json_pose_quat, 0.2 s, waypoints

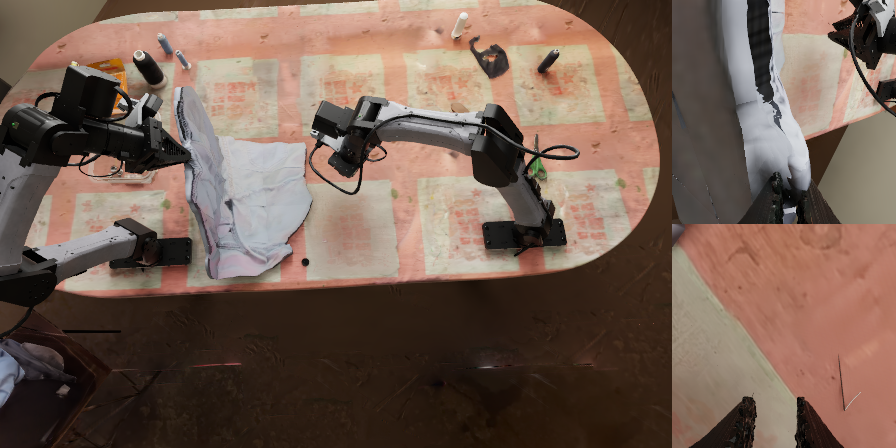R 180 -27 59, -4 17 -98, 78 -61 -14, 22. L 127 285 296, 7 -65 -76, 10 -75 65, 9. Camera -209 4 1010, 25 0 -97, -5 -100 -1
{"right": {"position": [0.180, -0.027, 0.059], "rotation": [0.088, -0.898, -0.431, -0.020], "gripper": 0.022}, "left": {"position": [0.127, 0.285, 0.296], "rotation": [0.347, 0.936, 0.057, 0.018], "gripper": 0.009}}

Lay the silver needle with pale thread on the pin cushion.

{"right": {"position": [0.188, -0.043, 0.062], "rotation": [0.052, -0.876, -0.479, -0.025]}, "left": {"gripper": 0.000}}
